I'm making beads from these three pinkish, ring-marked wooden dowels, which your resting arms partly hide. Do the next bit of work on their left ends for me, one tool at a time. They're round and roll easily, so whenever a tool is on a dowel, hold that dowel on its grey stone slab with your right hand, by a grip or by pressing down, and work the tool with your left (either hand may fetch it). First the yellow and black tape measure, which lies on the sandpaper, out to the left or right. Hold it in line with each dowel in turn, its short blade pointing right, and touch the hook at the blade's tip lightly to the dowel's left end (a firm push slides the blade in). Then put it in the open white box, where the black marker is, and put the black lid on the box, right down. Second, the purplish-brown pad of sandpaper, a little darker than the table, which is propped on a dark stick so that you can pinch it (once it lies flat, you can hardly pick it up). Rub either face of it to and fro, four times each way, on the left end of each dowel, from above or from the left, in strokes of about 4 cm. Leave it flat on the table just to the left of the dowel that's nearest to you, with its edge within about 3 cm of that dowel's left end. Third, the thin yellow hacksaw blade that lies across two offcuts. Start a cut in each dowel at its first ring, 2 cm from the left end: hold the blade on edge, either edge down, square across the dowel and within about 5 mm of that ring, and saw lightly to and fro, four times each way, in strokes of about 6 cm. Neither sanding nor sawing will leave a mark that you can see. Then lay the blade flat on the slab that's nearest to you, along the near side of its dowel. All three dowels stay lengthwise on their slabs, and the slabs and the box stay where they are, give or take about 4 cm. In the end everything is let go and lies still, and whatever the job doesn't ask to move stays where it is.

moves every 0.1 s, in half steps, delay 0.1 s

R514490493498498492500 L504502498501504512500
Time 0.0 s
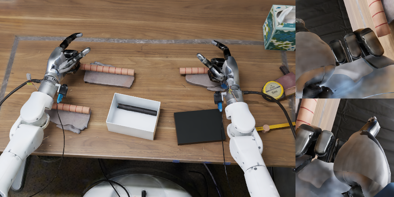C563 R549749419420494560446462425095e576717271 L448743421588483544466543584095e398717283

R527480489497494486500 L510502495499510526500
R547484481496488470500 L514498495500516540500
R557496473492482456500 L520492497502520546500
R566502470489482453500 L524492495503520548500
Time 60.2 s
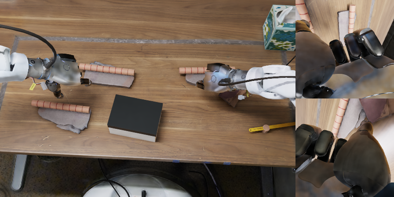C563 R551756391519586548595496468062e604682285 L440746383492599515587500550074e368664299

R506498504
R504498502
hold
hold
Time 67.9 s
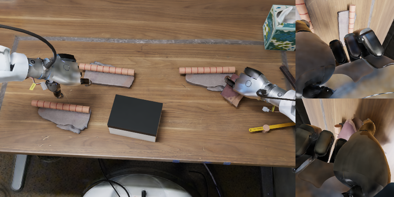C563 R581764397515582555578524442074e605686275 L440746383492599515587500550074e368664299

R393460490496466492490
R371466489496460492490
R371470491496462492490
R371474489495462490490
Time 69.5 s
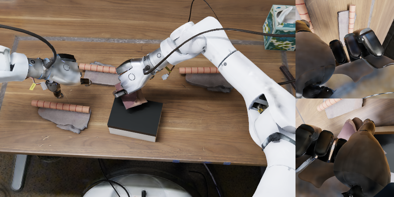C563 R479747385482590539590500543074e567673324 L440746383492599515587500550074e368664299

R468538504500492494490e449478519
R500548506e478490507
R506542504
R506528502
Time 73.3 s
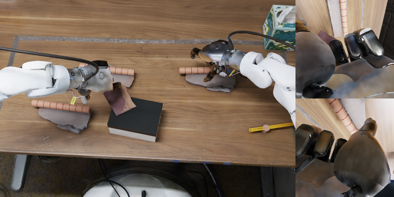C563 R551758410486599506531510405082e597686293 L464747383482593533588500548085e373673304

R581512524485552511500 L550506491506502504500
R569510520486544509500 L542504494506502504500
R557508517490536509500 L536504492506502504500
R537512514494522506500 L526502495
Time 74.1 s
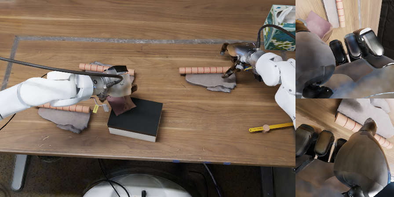C563 R569764415479598501494500400082e597688292 L474748382479590539588500547085e378677308

R498496502
R498496502
R498496502
R498496502
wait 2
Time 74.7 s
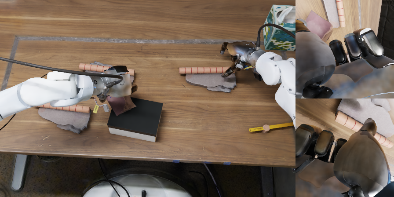C563 R569763415479598501494500400082e596688292 L474748382479590539588500547085e378678308

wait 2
R500512500500502500465 L500522496502498500500
R500526500500502500465 L500542492
R504536496500500500489 L501548488
R506538494 L500538494
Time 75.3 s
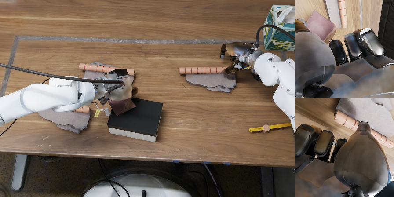C563 R568766415478598502494501400047e595689293 L475754380479589540588500547085e378680307

R506530496 L498524502
R502522498 L498516500
R502512498 L498508500
R502506498 L498504500
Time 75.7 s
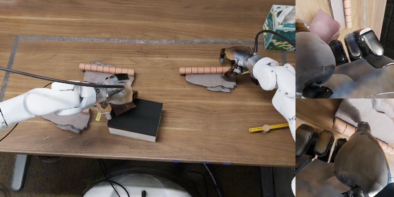C563 R569771415479598501494500400047e594690293 L474757380479589539588500547085e379681306

hold
hold
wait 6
L500500500500498500475
L500500500500498500475
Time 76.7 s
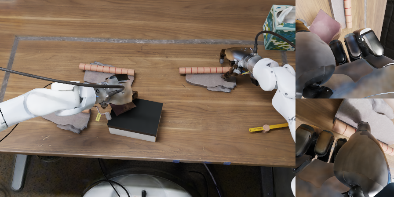C563 R569771415479598502494500400047e594690293 L474757381479589539588500548073e379681306

L500500500500500500491
L500500500500500500493
L502500500500500500493
L502500500500500500493
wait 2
L504470502
L508440506
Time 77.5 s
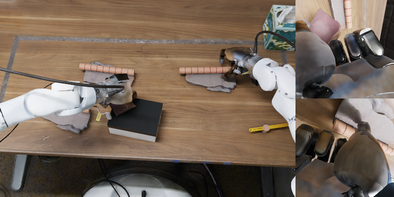C563 R569771415479598502494500400047e594690293 L474757380478590538588501548073e381682308

L550450539498488496490
L588476567493476490490
L604504572489470489490
L592520579489468491490
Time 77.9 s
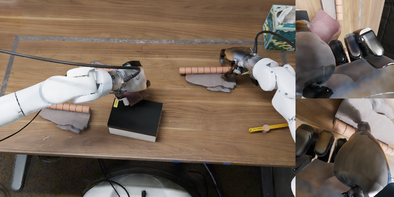C563 R569771415479598502494500400047e594690293 L490751390479593531580499560073e393685316

L594528577489470491490
L590532575489470491490
L588534575487468491490
L588536577487468491490
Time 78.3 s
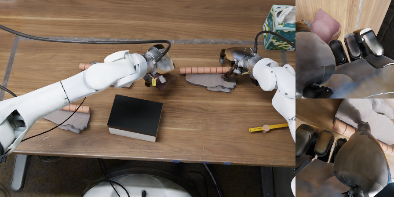C563 R569771415479598502494500400047e594690293 L512756403481596519566498575073e418689325

L572530568492472492490
L551528559492476494490
L524530543494484498490
L508526530498492500490
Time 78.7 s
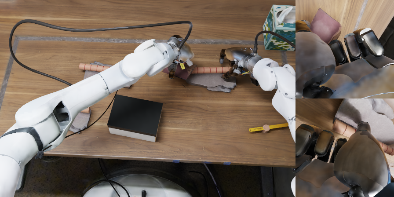C563 R569771415479598502494500400047e594690293 L527762413484598511555500583073e440687327

L495518516
L494506506
L498498504
L500496504
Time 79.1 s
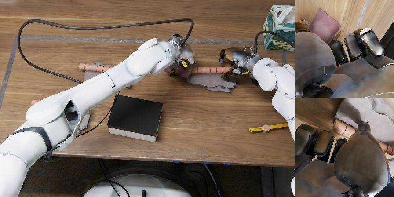C563 R569771415479598502494500400047e594690293 L526765415484598510554500584073e445686327

L500496504
L500496504
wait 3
R500500500500500500462 L502504500
R498502500500500500462 L504506502
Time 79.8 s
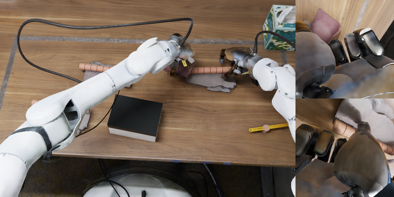C563 R569771415479598502494500400024e594690293 L526764415484598510554500584073e446685327

R498502500500500500489 L504510500
R498500500500500500494 L500510500
R498502500500500500494 L502510498
R500506500500500500494 L504512496
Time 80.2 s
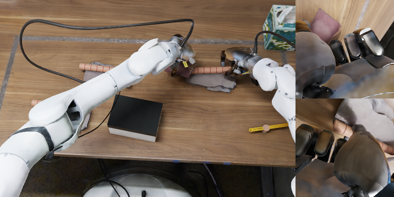C563 R569771415479598502494500400019e594690293 L527766415484598510554500584073e448685327

R498504500500500500504 L515512489
R500504498 L521516483
R500504498 L529508478
R500504498 L531500476
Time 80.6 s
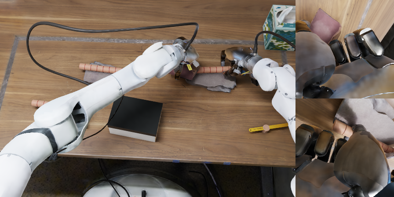C563 R569771415479598502494501400019e594690293 L531767414484598511553499585073e450686326

R500504498 L494510498
R498504498 L453522523
R500504498 L422530540
L408534547
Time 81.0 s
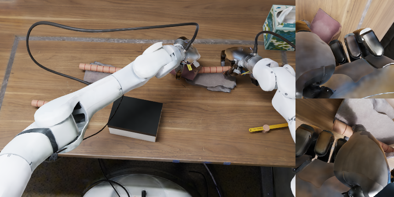C563 R569771415479598502494501400019e594690293 L527768416485598511555499584073e450685326

L470516510
L529498472
L573484448
L585482441
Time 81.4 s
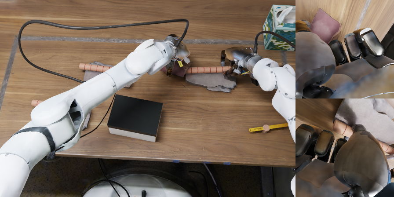C563 R569771415479598502494501400019e594690293 L528768416483598511553500585073e449685326

L521502481
L459522518
L418532542
L408536547498496504490
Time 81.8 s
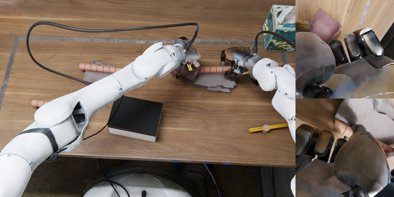C563 R569771415479598502494501400019e594690293 L527768416486598511555498584073e450685326

L470516510
L527498473
L569486450
L583482441
